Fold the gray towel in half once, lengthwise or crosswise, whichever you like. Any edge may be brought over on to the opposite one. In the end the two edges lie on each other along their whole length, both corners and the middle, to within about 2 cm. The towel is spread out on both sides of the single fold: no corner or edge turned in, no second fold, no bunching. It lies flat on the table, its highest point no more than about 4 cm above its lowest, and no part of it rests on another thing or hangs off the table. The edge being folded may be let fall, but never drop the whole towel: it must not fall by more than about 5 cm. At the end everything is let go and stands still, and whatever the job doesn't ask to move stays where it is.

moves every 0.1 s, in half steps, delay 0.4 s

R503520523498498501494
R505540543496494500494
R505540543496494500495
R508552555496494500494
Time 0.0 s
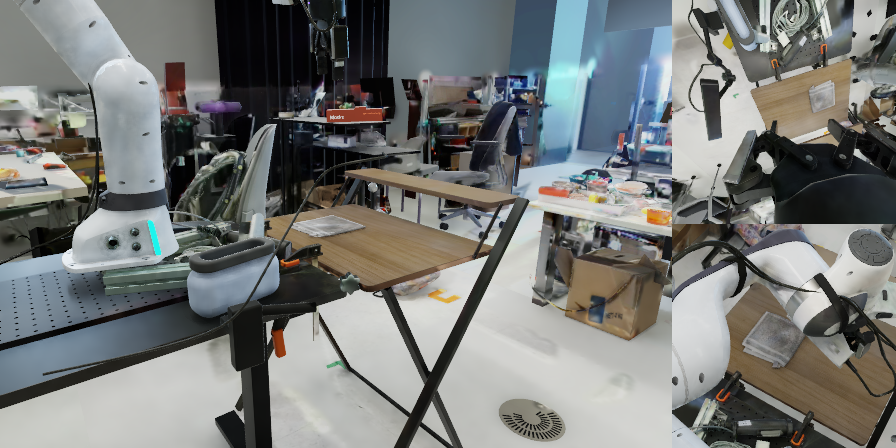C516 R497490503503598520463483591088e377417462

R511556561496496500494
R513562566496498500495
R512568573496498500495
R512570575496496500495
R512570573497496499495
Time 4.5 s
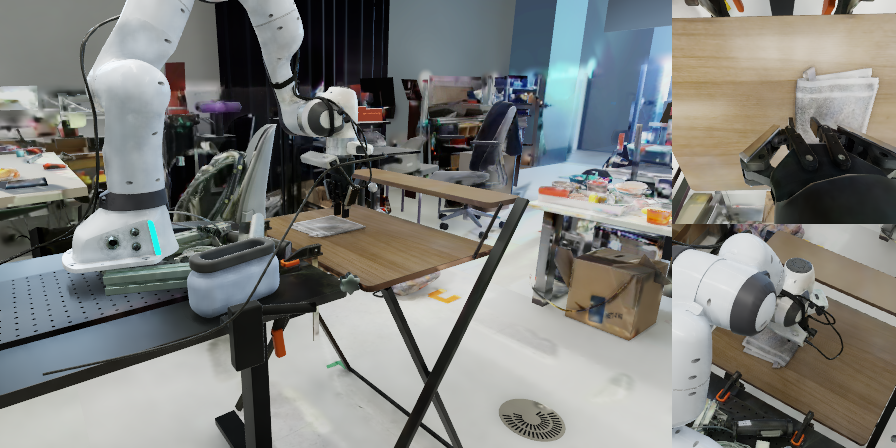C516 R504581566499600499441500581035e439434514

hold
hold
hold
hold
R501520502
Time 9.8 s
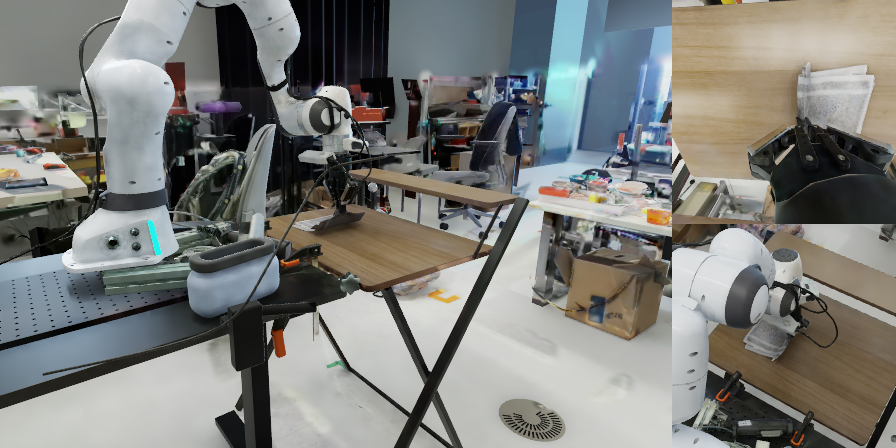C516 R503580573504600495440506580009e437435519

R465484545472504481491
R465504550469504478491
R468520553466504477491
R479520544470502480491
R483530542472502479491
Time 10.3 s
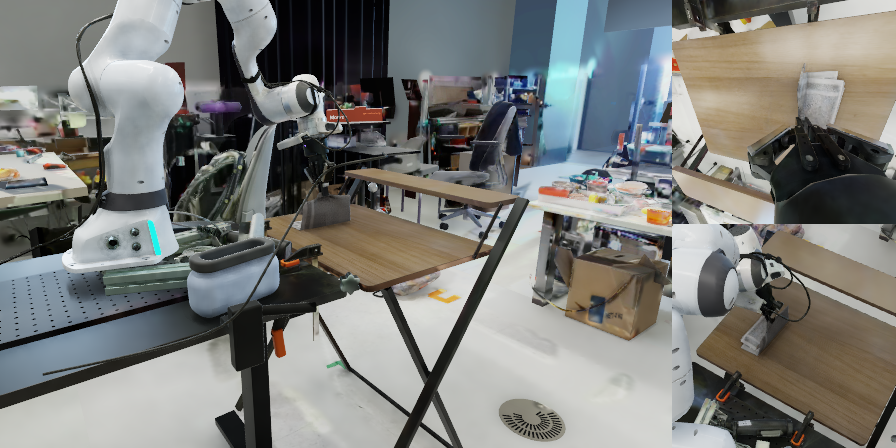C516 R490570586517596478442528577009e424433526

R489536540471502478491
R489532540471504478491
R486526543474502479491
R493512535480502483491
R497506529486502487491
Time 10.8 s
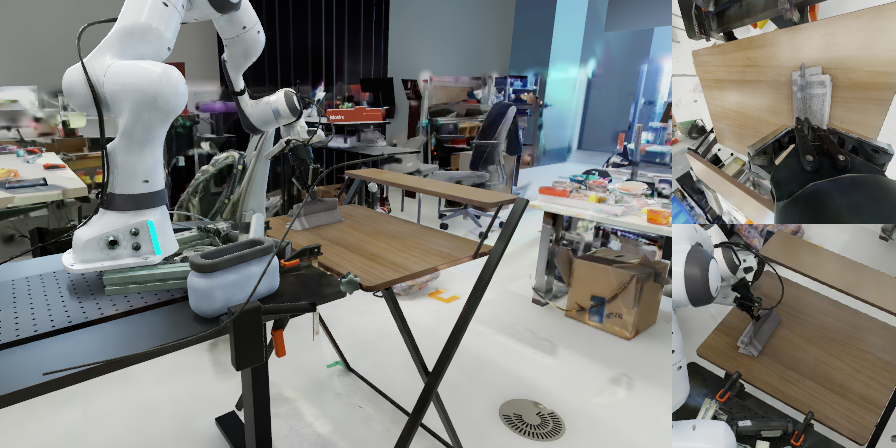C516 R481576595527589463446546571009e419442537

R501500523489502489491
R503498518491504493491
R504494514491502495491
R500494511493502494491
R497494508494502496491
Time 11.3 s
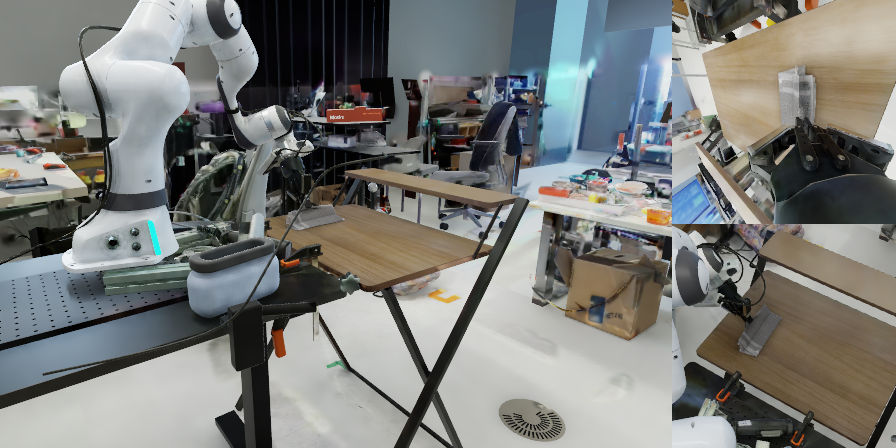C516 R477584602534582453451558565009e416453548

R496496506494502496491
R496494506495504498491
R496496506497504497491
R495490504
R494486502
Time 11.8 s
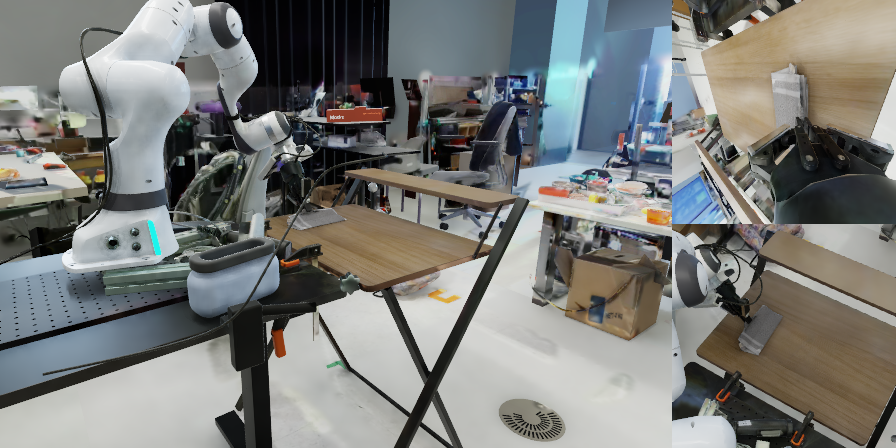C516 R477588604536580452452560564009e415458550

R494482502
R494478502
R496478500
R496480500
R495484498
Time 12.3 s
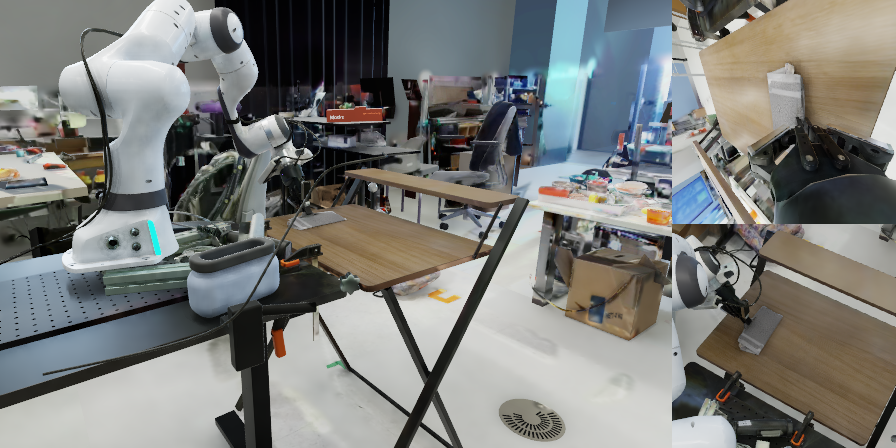C516 R477590605536579451452561564009e415461552

R497490497
R496492495
R498496494
R498496494
R498496496
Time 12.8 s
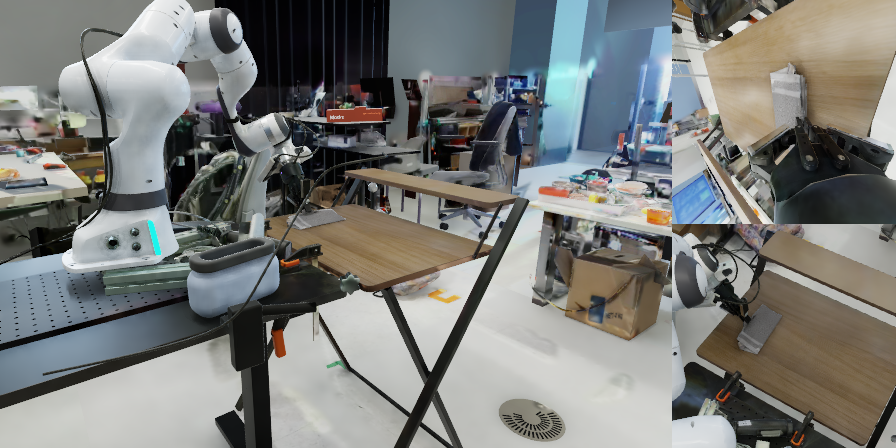C516 R477588606537579450453562563009e415461552

R498498496
R498498496
R498500496
R498500496
R498500496
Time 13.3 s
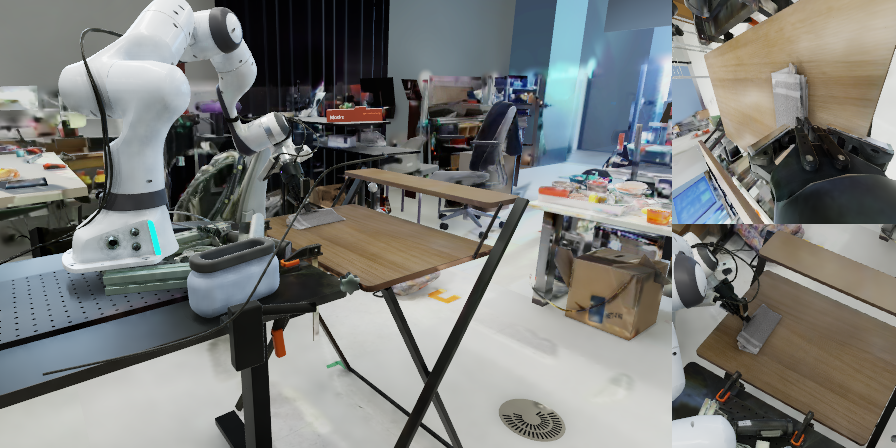C516 R477588606536579450454562564009e414461552

hold
hold
hold
hold
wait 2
R501502502500498500521
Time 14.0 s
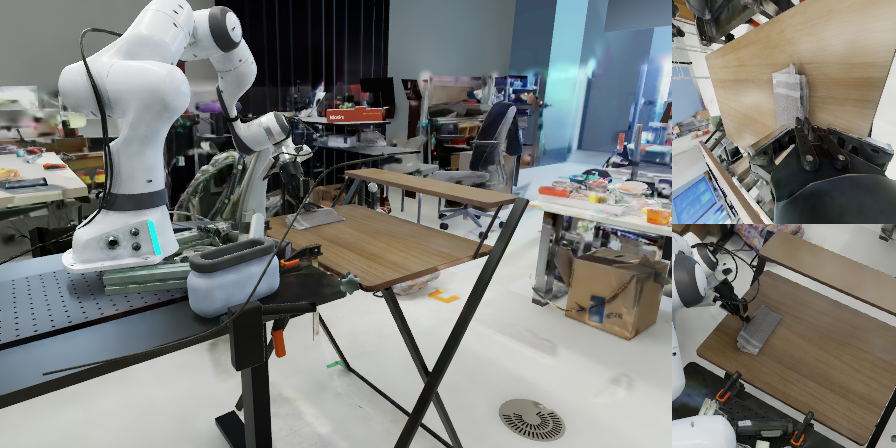C516 R476588605536578450454562564009e414460552

R501502502500498500521
R501502502500498500521
R501502502500500500512
hold
hold
hold
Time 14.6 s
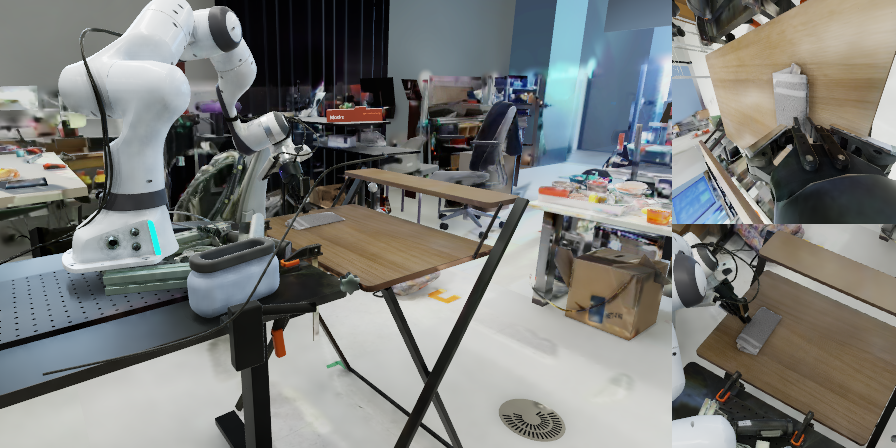C516 R476587605536578450454562563018e414460552

hold
hold
hold
hold
hold
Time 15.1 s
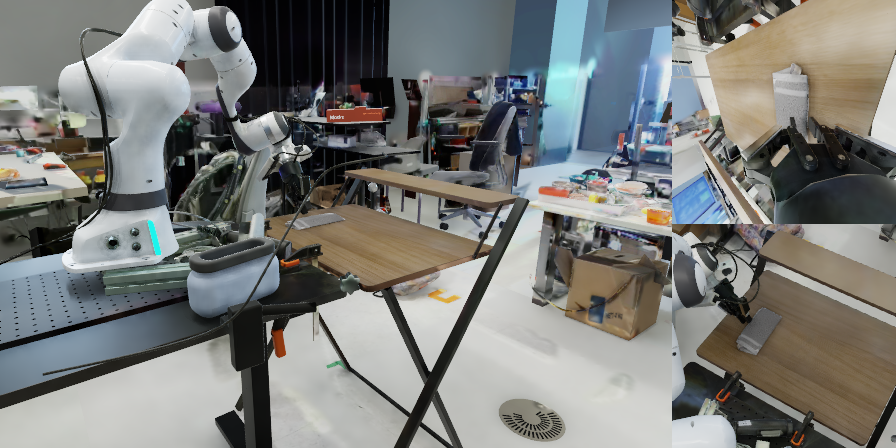C516 R476587605536578450453562563030e414460552

R496488510500500500508
R490472517500500500508
R480438530500500500512
R471406539500500500506
R468374537498500501505
R467356534
R476392519
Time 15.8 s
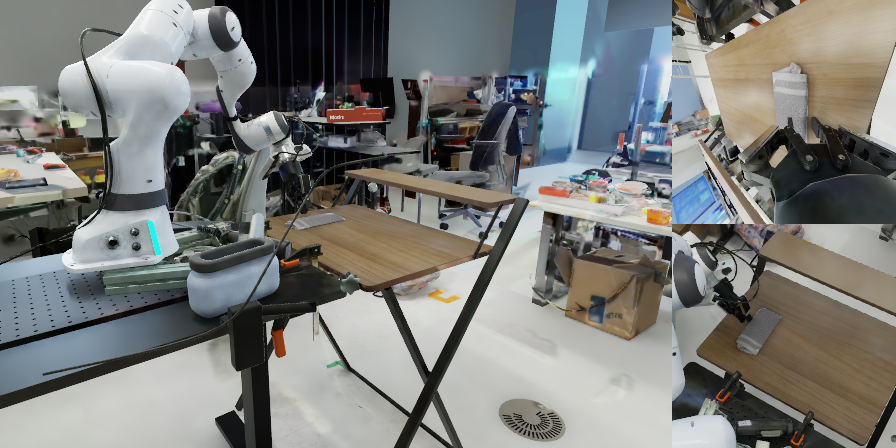C516 R476587605536579450453562563038e414460552

R483434507
R490476496
R494498492
R495506493
R497506497
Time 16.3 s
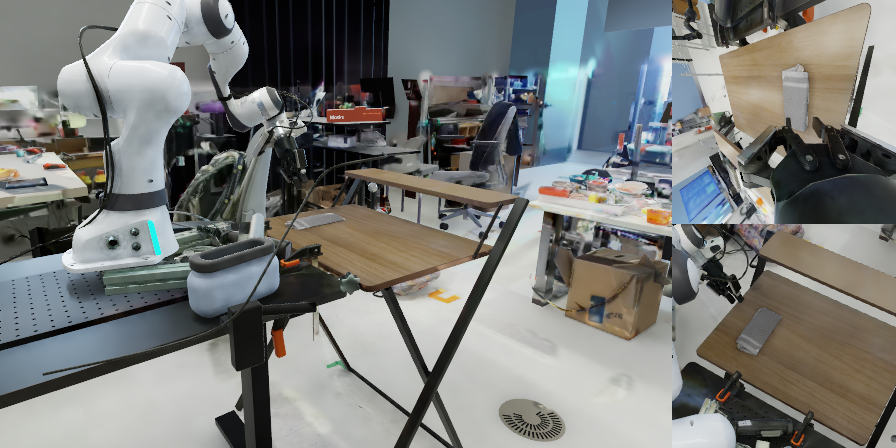C516 R472568613538579451453562564044e411453548

R498504501
hold
R502500504
R502498504
R502498504
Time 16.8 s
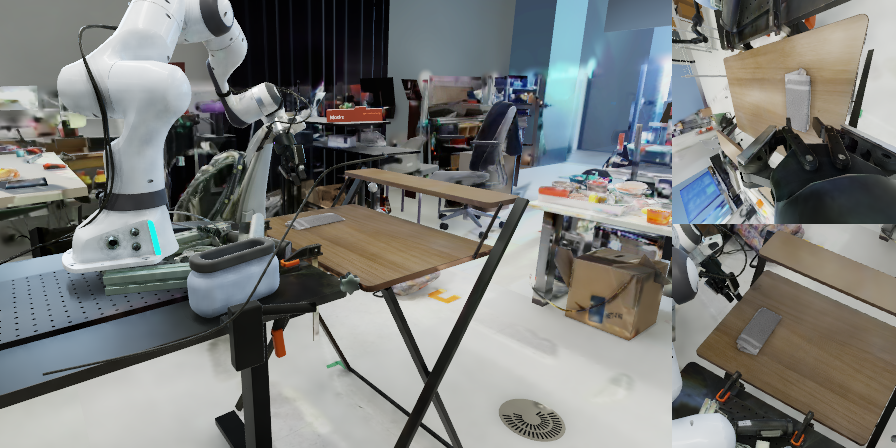C516 R471565612537578450453562563044e410451547

R502498504
R502498504
R502498504
hold
hold
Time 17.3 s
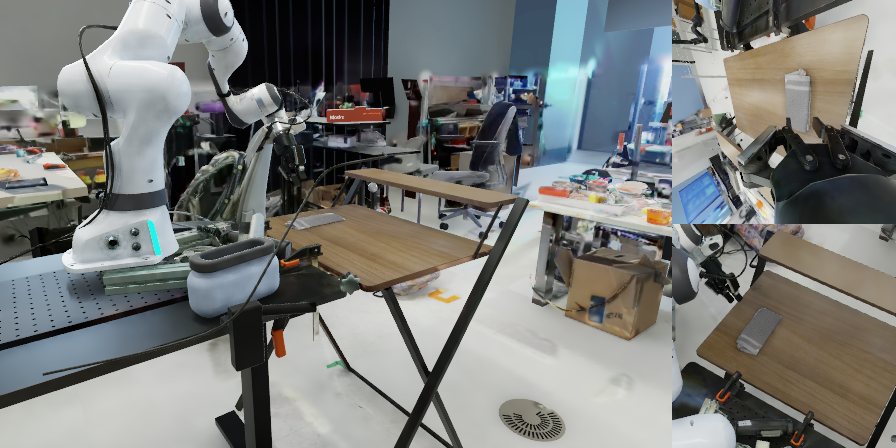C516 R471565612536578450453562563044e411451548

hold
hold
hold
hold
hold
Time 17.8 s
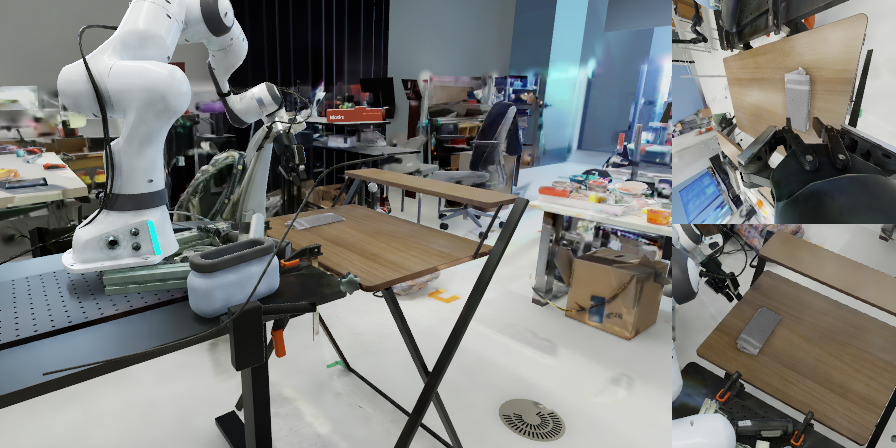C516 R471565612536579450453562563044e411451548

hold
hold
hold
hold
hold
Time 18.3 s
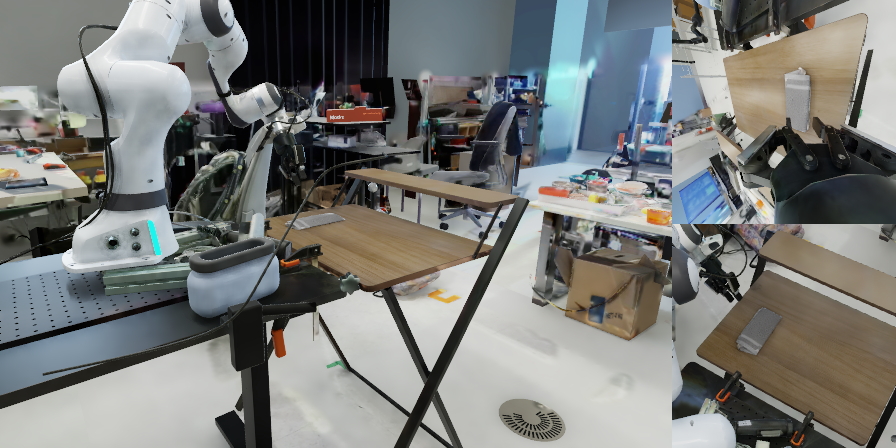C516 R471565612536578450453562563044e411451548

done
